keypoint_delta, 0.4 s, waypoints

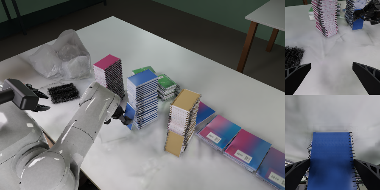R -82 956 916, 53 76 37, -57 0 82, 79. L -501 884 942, 75 58 31, 38 0 -93, 90. Camera 1038, 0 66 75, 100 1 0

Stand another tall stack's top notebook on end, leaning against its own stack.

R504506501505500491493501508
